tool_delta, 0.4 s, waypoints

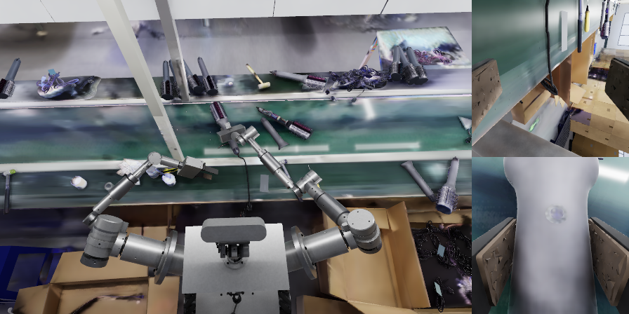R -66 1263 852, -29 66 69, 92 -1 39, 45. L -127 1177 518, 88 46 -8, 46 -89 -3, 73. Camera 1287, -1 89 46, 100 1 0

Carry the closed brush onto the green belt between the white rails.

R500500500500500500461 L500500500500500500501
